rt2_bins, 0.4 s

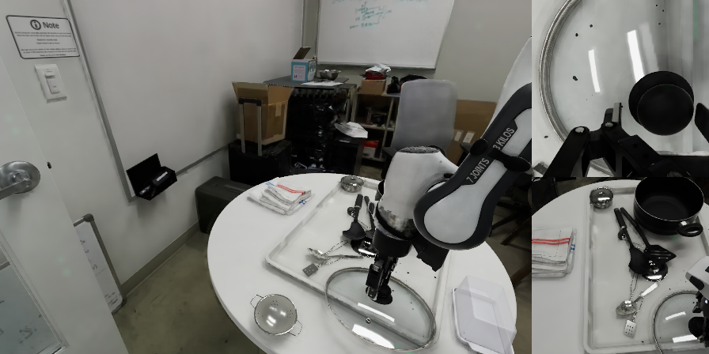R 546 107 66, -2 13 -99, 0 99 13, 69. Camera 434 606 598, 61 -64 -47, -72 -69 -1

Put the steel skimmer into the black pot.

0 128 128 128 128 128 128 52
